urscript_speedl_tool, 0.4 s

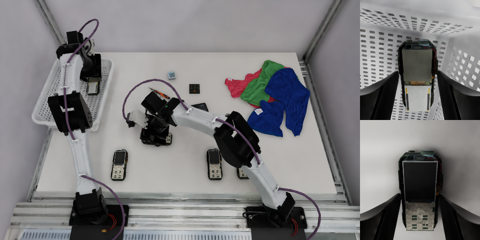R -105 947 473, -46 89 3, 7 0 100, 56. L -392 893 738, -4 89 46, 100 1 7, 56. Camera 964, -1 86 50, 100 1 0

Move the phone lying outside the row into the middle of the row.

speedl(in_tool([0.043, -0.008, -0.091, -0.11, 0.01, 0.13]), a=5) # right
rq_move(134) # right
speedl(in_tool([0.013, 0.010, -0.224, 0.01, 0.08, -0.02]), a=5) # left
rq_move(135) # left
